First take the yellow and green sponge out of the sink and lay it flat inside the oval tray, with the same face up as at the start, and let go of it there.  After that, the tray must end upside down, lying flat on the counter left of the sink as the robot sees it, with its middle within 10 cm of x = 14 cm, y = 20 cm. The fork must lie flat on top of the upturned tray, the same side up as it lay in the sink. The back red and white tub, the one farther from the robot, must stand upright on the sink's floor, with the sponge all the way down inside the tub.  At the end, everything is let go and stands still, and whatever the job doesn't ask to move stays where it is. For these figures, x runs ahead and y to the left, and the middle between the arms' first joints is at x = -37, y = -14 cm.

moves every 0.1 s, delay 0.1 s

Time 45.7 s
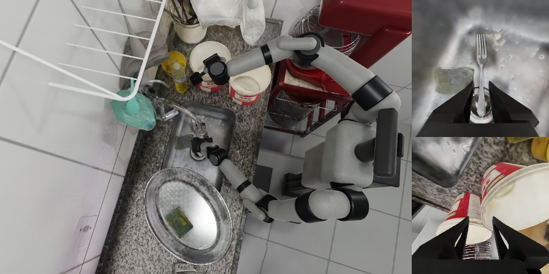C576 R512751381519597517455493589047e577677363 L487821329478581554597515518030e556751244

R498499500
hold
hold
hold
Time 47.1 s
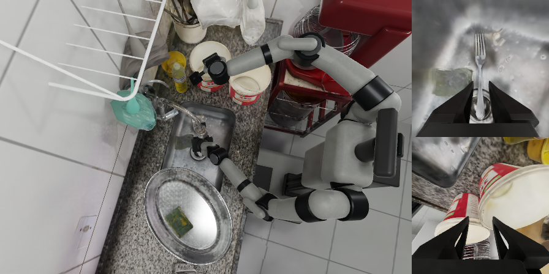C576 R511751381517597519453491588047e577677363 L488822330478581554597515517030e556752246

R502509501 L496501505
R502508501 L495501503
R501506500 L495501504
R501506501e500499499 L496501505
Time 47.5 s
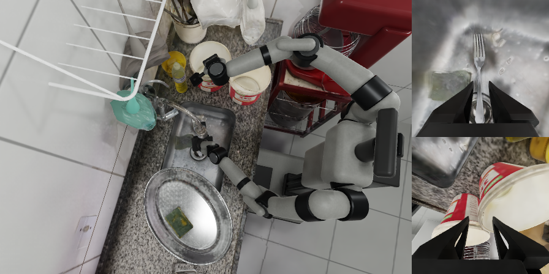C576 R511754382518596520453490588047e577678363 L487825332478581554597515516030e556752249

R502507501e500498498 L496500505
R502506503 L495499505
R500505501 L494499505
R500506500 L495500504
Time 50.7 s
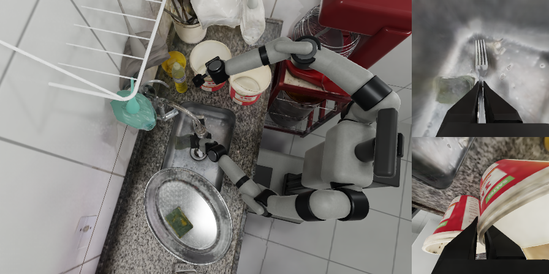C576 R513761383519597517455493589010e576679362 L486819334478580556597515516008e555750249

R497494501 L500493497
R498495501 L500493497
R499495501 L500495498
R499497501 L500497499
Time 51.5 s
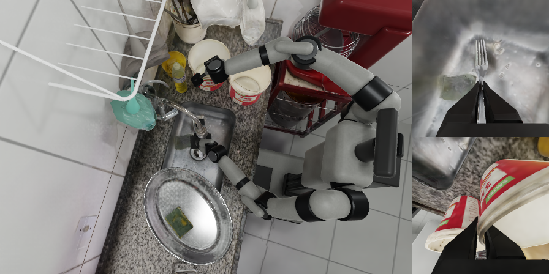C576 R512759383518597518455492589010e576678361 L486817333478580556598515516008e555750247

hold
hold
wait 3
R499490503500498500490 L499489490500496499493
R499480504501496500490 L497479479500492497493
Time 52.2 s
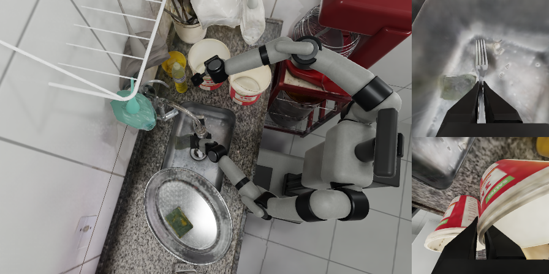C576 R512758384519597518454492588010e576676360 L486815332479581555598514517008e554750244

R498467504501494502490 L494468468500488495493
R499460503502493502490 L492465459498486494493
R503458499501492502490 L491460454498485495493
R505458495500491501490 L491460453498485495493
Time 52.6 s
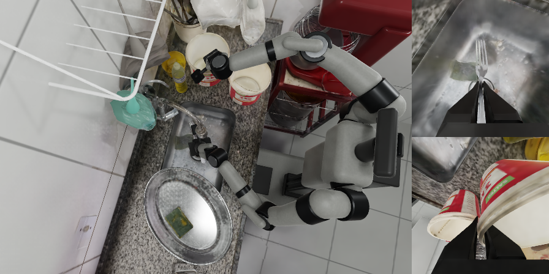C576 R512747384516596521446490584010e580670359 L486803321478583551595506531008e555749236

R505464482496490501490 L490464448498486497493
R505469475495489501490 L492470445498487498493
R505479465493488501490 L493476441498488500493
R505486461492488501490 L495484438499490501493
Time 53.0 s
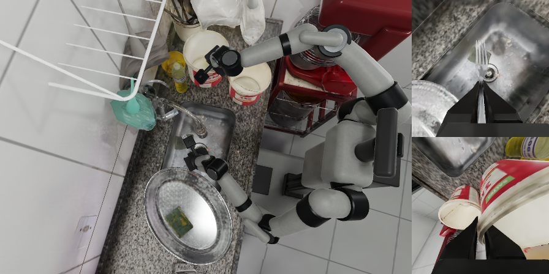C576 R513733377511597520434492575010e588661359 L482787301472584546588503548008e556746225

R504496458490488501490 L498491436499491502493
R503501457490488502490e509501511 L499493434499492503493
R503510459490488502490e507506516 L502497436499493504493
R505519465491489502490 L502500435499494504493
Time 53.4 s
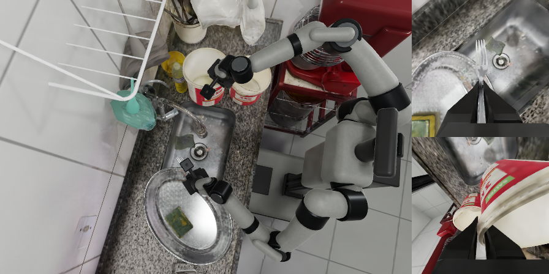C576 R515731359507599509422500562010e592659361 L480780276463583542581507558008e563746211

R509531473492491501490 L505506440498494503493
R512535474491492501490 L507509443498495503493
R511537477492493501490 L508514456498496503493
R511536480494495501490 L508518462498496502493
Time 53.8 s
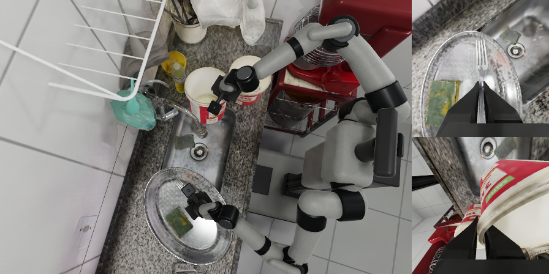C576 R519745348504600500413504549010e593664367 L480780250453581536574514566008e576746199

R510539481496495501490 L507518478
R510540481496495501490e492525514 L505516485499499501493
R508542482498496500490e487528511 L502512493
R505543484501496500490 L500510494
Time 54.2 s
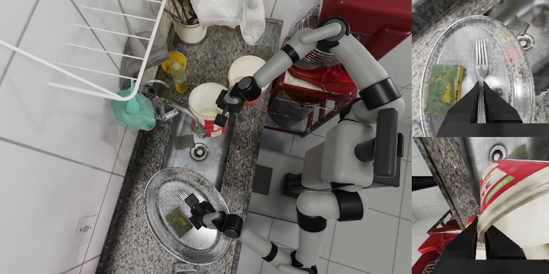C576 R523758341504600496410505543010e591670370 L483785245452581535574515566008e582748196

R500542485505496501490 L499506496e500497497
R498542483508495501490 L499504496e499496497
R498543486511494500490 L499504496499499500521
R499545490514495500490 L499503497500499500521
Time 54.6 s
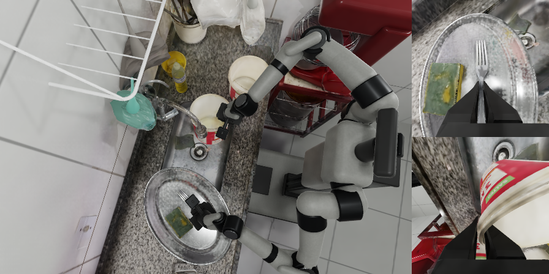C576 R522776336502600507407499537010e581682368 L483786245452580535574515566010e583747196

R500541493513496501490e474535485 L499503497500499500518
R500537493511496501490e479534486 L499502497
R500530496507498501490 L499501498
R500524499505499500490
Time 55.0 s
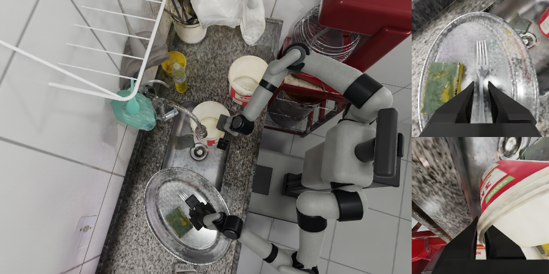C576 R522789334501598522406493533010e573692363 L483787245452580535573515566028e583747195

R500516499 L500493499
R499511500 L499484499499500499500e493489495
R499506500 L495478497497500496500e481478494
R499503500 L489475496495500494500
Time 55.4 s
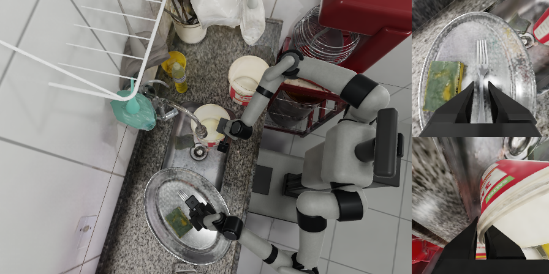C576 R523795334501597525405493532010e571697361 L483785244454582534573514567028e581745195

R499501500500500501525 L482478493492500491524
R499501500500500501525 L479483491490501487524
R500501499500500501521 L473484488488501485539
L467481485487500485527
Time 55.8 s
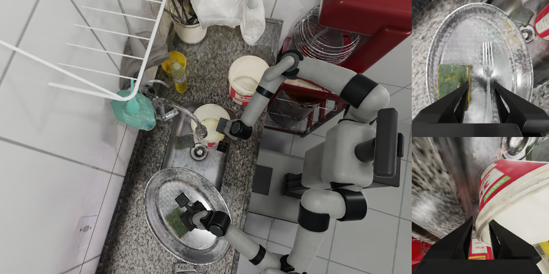C576 R522795334500597526405492531032e571697361 L478782242470592525576508564056e566730196

Re499495497 L467479488488499487528
Re499493496 L470479497490500488515
R501491497 L475483501493501490508
R497480494 L480487503495501492500
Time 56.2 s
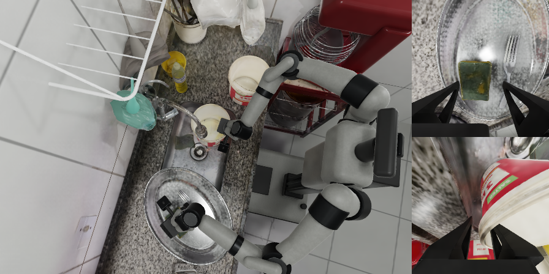C576 R523795335500597526405491532034e571695361 L467778234493600506576502565089e550711209

R504470497 L489490506498501496500
R510465498499499499500 L496495507
R515459508501499500500 L499497506
R520458515 L501500503
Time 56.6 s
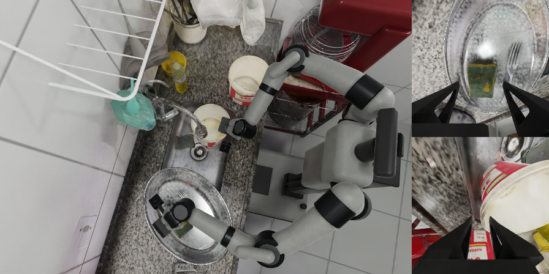C576 R524784333499597526405491529034e573688362 L464776235496600504577501564089e545707216

R530458521502499500519 L501500502
R536459527503499500519 L501500502
R540459528502500502532 L501500502
R538458525501501504522
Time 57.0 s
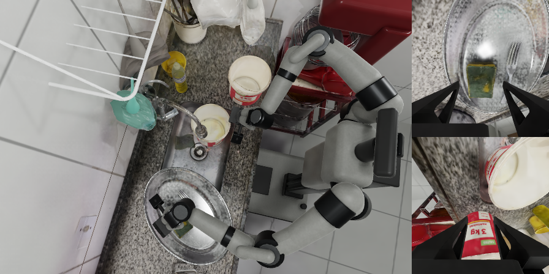C576 R537766341495595529404487525061e590671368 L464776235496600504577500564089e545707216

R541460524500502506529
R542461522500503507518
R542465518500504509510
R541467514500504511500
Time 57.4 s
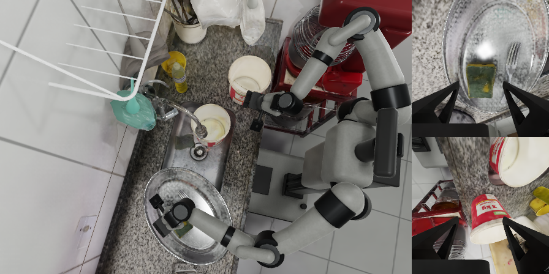C576 R552752349489595530406480527088e612661371 L465776235497600504577500564089e545707216

R536475507499504511500
R530480502499503510500
R516490500500502506500e537499490
R506496499e515497492
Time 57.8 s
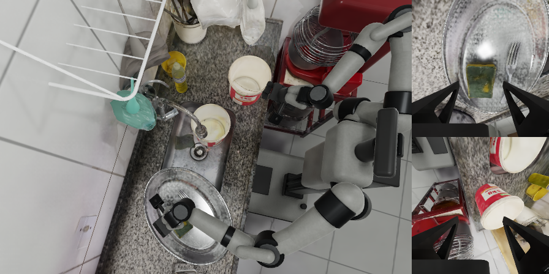C576 R565744351478592531410468530089e637659370 L465776235497600504577500564089e545707216

hold
hold
R501502500
R501503500
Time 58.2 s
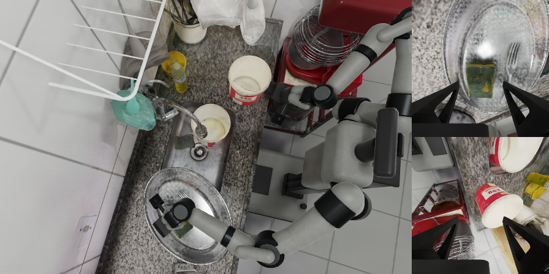C576 R565743351477592531411467530089e640658369 L465776235497600504577500564089e545707216

hold
hold
hold
hold
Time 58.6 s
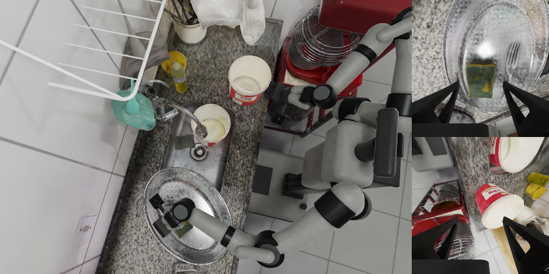C576 R565743351477592531411467530089e640658369 L465776235497600504577500564089e545707217

hold
L498509503
L496518505500501500500
L495526507
L496529504
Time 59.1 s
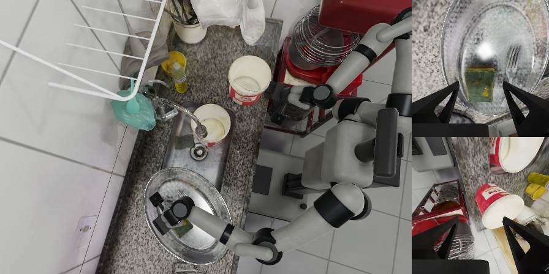C576 R565743351477592531411467530089e640658369 L463781237497600504578500563089e544710219

L498523502
L499517501
L498508499
L498503498
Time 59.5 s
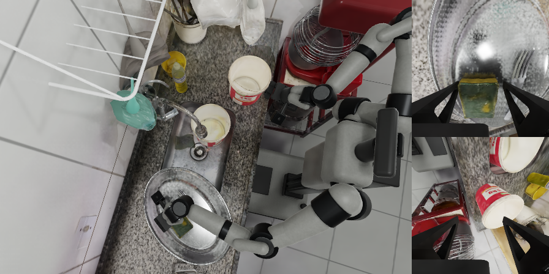C576 R565743351477592531411467530089e640658369 L463788238498600505578499563089e544714221

L498500498500501501471
L498500498500501501471
L499500498499500501483
hold
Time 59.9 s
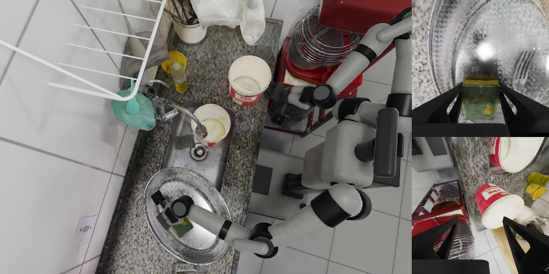C576 R565743351477592531411467530089e640658369 L463788238497600505578500562064e544714221

hold
hold
L502494500500500500507
L504487501
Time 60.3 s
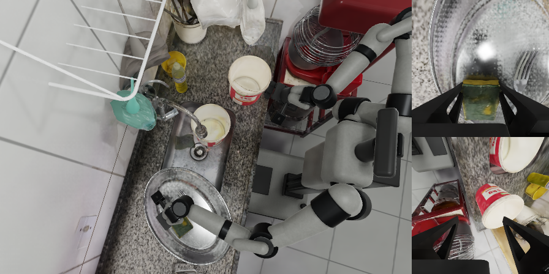C576 R565743351477592531411467530089e640658369 L463788238496600504579500562064e544714221

L505481500
L506479499
L504478500
L504481500
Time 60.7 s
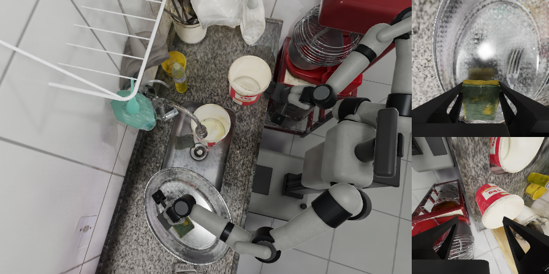C576 R565743351477592531411467530089e640658369 L465783239496600504579501562064e545712218

L503490500
L502496500
L502499500
L502499500
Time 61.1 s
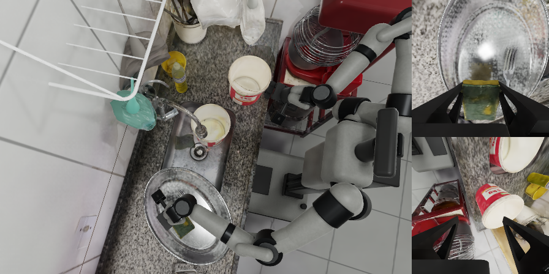C576 R565743351477592531411467530089e640658369 L465779239495600504578501562064e545710217

L502499500
hold
hold
hold
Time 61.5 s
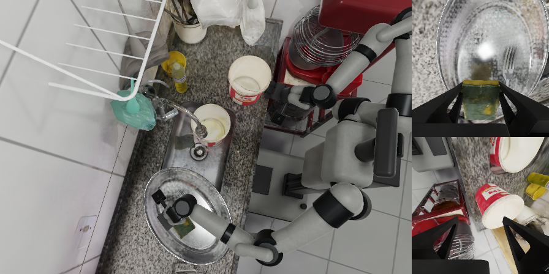C576 R565743351477592531411467530089e640658369 L465779239496600504578500562064e545709216

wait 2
L507495510503502500500
L515490520506504499500
L522486528509507500500
L527485530510507500500
